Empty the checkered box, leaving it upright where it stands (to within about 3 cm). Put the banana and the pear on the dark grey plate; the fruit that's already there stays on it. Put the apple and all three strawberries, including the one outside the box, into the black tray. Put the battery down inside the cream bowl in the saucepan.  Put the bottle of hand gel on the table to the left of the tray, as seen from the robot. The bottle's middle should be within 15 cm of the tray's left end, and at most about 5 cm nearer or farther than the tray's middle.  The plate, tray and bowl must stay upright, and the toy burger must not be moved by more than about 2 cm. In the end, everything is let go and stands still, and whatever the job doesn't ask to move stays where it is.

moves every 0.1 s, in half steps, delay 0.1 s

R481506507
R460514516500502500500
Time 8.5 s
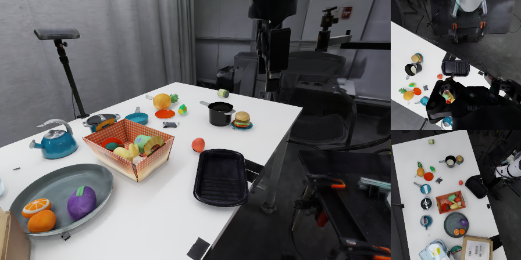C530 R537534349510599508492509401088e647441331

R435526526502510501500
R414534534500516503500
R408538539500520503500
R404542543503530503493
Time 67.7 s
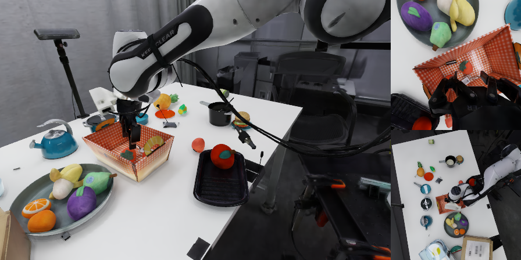C530 R443596395481598502445488583071e561495350

R506496500
R507498498
R508500499
R508500499
R508500499
R508500499
R507500498
R507498498
R507498498
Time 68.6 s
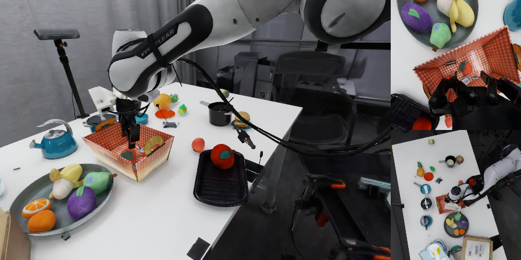C530 R443596395481598502445488583071e561495350

R504496498
R504496498
R504496498
R503496497
R503498497
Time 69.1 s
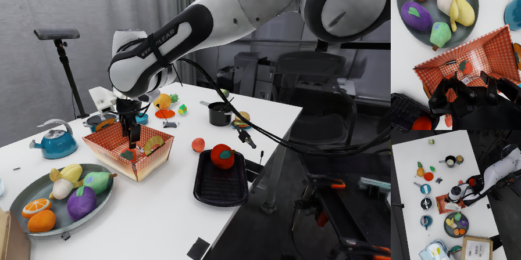C530 R443596395481598502445488583071e561495350

hold
hold
hold
hold
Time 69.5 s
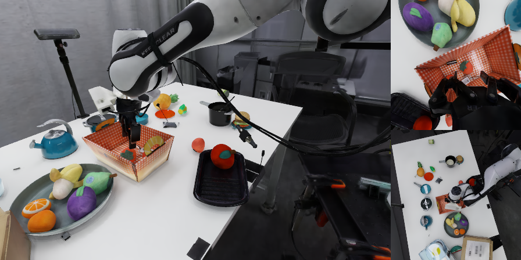C530 R444596394481598502445488583071e561495350

hold
R497522500
R496540499
R494542498
R487550499
R482552500
R476550503
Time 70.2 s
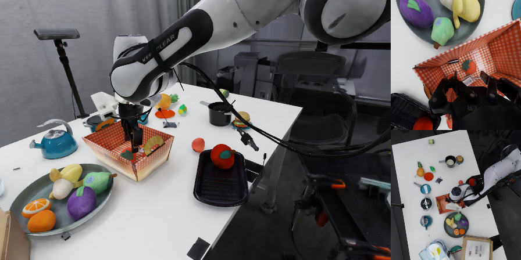C530 R445600393484599502445490583071e561496350

R470546503500500506500
R469534505501500508500
R466528505501500508500
R466526505501500508500
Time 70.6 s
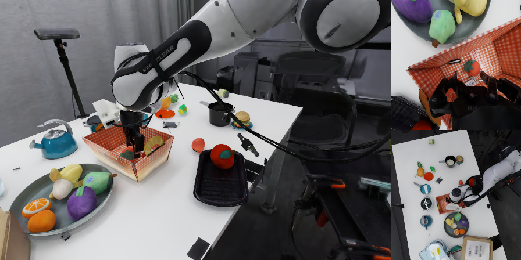C530 R446605393485599502444490582071e560499350

R466528505499500507500
R466530505499500507500
R466532505499500507500
R468528506499502507500
